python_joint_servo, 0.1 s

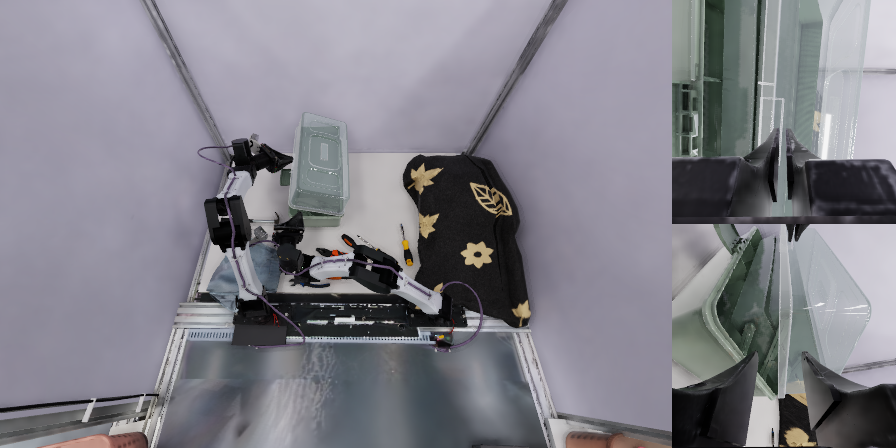R joints 75 143 100 49 68 -79, 309 187 167, 99 12 3, 0 -30 96, 44. L joints 8 121 95 -2 47 -57, 558 235 206, 70 -64 -31, 9 -36 93, 5. Camera -177 29 982, 49 2 -87, 1 -100 -2
right.servo_j([1.305, 2.496, 1.749, 0.858, 1.193, -1.386])
right.gripper.move(0.044)
left.servo_j([0.138, 2.104, 1.655, -0.029, 0.816, -0.994])
left.gripper.move(0.005)

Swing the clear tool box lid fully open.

right.servo_j([1.280, 2.493, 1.751, 0.848, 1.163, -1.378])
right.gripper.move(0.045)
left.servo_j([0.143, 2.103, 1.645, -0.018, 0.816, -1.001])
left.gripper.move(0.000)
